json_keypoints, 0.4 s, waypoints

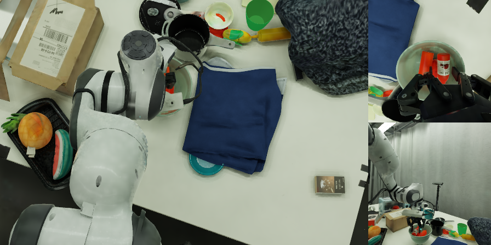R 570 96 76, 0 0 -100, -50 87 0, 55. Camera 265 -114 1322, 20 8 -98, 35 -94 0
{"arm": {"points": [569.9, 95.4, 196.3, 589.2, 63.4, 76.2, 551.7, 128.5, 76.4]}}

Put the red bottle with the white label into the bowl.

{"arm": {"points": [574.4, 97.7, 263.4, 593.3, 66.4, 143.3, 556.4, 130.2, 143.5]}}
